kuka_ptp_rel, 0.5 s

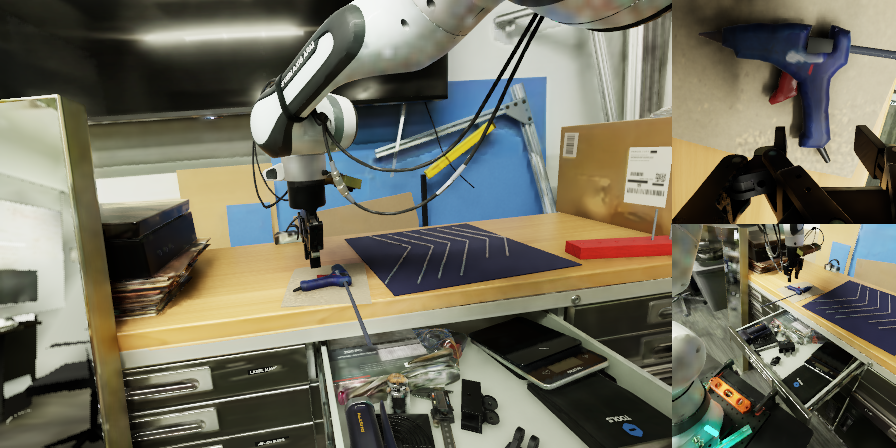R joints 16 41 0 -74 0 116 -71, 713 200 71, 0 0 -100, -100 7 0, 51. Camera 73 357 298, 92 -31 -23, -33 -94 -7

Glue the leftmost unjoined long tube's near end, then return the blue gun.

PTP_REL {A1 0.18, A2 2.82, A3 -0.03, A4 -1.19, A5 0.01, A6 3.92, A7 0.17}
GRIP(50.7)
